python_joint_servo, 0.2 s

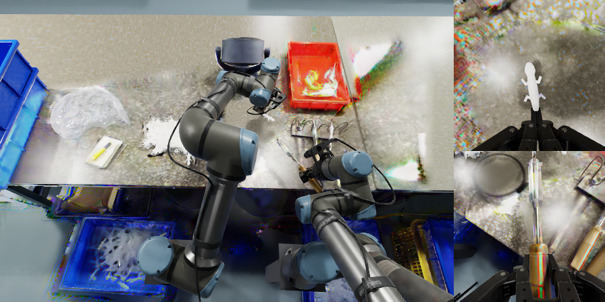R joints -76 -62 -149 -39 98 -19, 334 -269 874, 32 21 -92, 56 -83 0, 29. L joints -108 -138 -66 -65 91 -247, 697 -117 776, -1 0 -100, -75 66 1, 1. Camera -80 20 1813, 47 2 -88, 4 -100 -1
right.servo_j([-1.331, -1.079, -2.608, -0.677, 1.711, -0.335])
right.gripper.move(0.029)
left.servo_j([-1.889, -2.414, -1.145, -1.138, 1.587, -4.307])
left.gripper.move(0.001)

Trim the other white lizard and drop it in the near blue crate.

right.gripper.move(0.000)
left.servo_j([-1.889, -2.400, -1.137, -1.155, 1.587, -4.307])
left.gripper.move(0.000)
